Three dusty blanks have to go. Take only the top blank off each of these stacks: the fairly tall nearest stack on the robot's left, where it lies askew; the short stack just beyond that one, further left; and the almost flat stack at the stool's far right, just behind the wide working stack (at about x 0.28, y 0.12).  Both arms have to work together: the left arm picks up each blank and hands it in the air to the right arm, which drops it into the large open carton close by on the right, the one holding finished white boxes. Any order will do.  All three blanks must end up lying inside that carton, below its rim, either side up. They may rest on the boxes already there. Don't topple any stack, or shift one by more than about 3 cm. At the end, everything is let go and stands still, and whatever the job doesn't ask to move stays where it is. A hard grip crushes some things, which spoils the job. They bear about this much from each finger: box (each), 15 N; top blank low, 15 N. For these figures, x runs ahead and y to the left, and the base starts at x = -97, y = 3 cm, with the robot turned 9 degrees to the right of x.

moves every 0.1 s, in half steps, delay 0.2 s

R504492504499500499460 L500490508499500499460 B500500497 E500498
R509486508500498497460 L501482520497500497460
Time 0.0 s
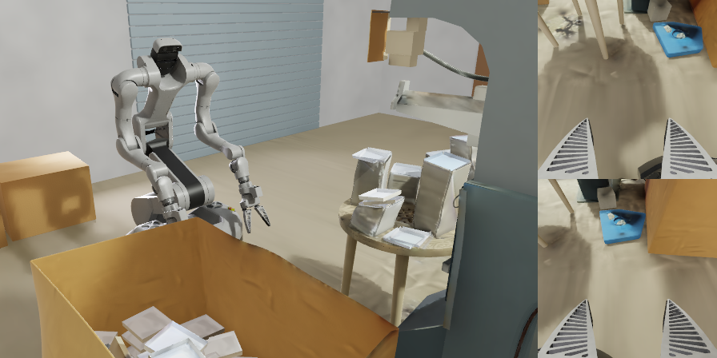C520 R412763711536586463426502433119e339658807 L488769788531588464425499434119e421658884 E500533

R521468519498496493460 L500464545491500495460
R531452528495496490460 L498448565488498492460
R542434540495494488460 L497430591487498491460
R549420547495494485477 L493418604482498490479
R553414552493494483492 L494414612482498490494
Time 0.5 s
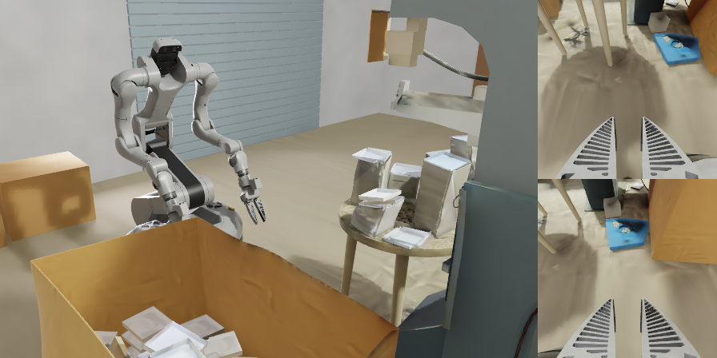C520 R417755714541582461428504431035e337657811 L490759796536583458426498433034e415654895 E500533

R554410554493492483500 L488414613484498491500
R554408551492492482500 L488412613485496492500
R552408549492494482500 L488412610487496494500
R552408549492494482500 L489412608486496495500
R554406548492492482500 L489412608487494496500
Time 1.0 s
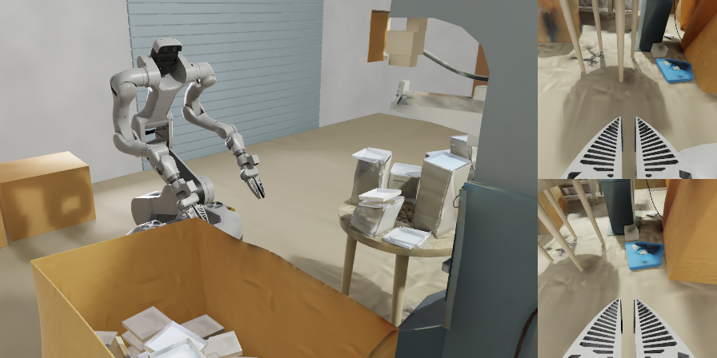C520 R432732726556572460434510426020e331654822 L491735823545572447428494431020e397635921 E500533

R552406547492492482500 L491412610489494498500
R552406547492494482500 L490410607489494498500
R554406545492494482500 L492412608489492498500
R554406545492494482500 L493412607489490501500
R554406545492494482500 L495412608490490502500
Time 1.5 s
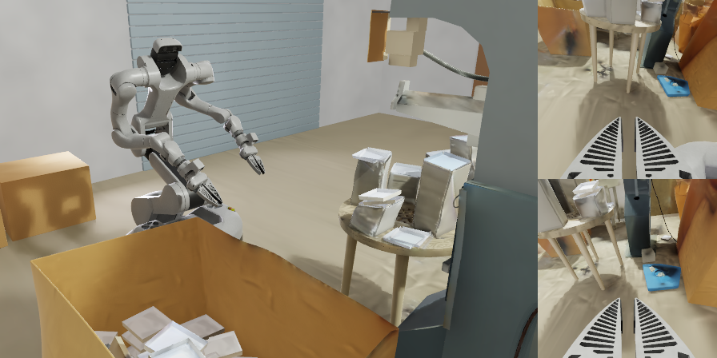C520 R447707739570559460441515421020e326649831 L491712849550564441431488428020e382611932 E500533

R554406545492492482500 L495410605492492500500e474398514
R552404544492492482500 L495410605490490502500e485394514
R552404544492494482500 L494414612493490505500
R555404544492494482500 L494416612495490506500
R555404544490494481500 L495416608493490507500
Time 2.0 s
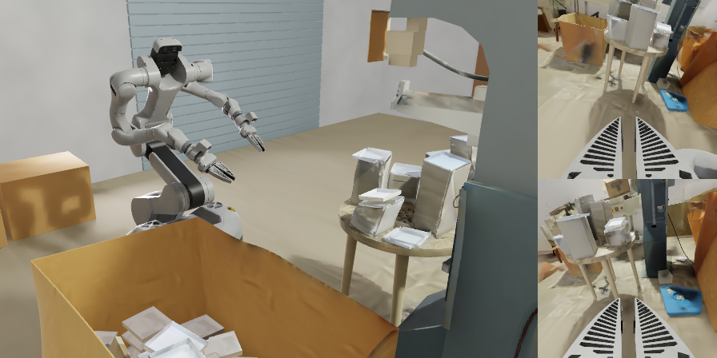C520 R462683751581544461449519416020e324647834 L491687876555558440438480424020e374587935 E500533

R556400542490494481500 L496414609495488509500
R556402542490492481500 L495416611495488512500e511408499
R556400539490494481500 L493418609495488512500e520406499
R558400541490494481500 L495418611496488513500
R558404541492494482500 L495418611498486514500
